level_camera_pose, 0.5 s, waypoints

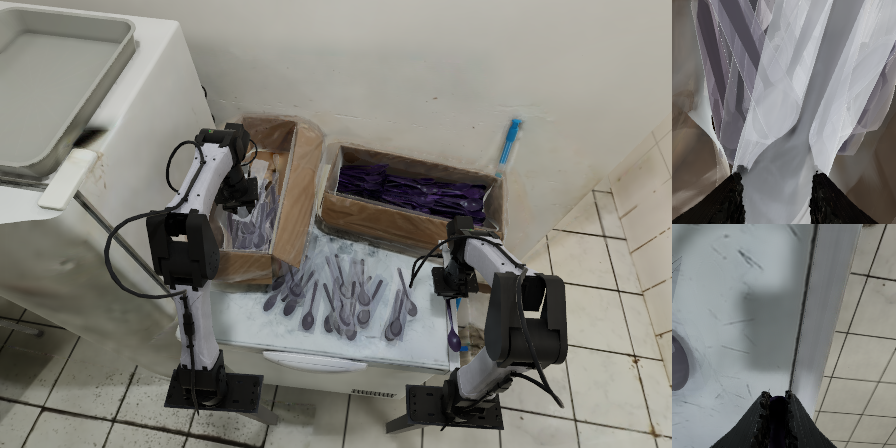R 299 908 339, 4 100 -7, 100 -5 -2, 10. L -229 810 529, 0 100 -1, 99 0 15, 31. Camera 984, 1 86 52, 100 -1 0
R575727335504600493600495498010 L443703382500600499599500515031

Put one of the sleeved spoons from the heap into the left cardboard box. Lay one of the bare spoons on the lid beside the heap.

R574736334500600499599500489000 L441715385499600499599501513000
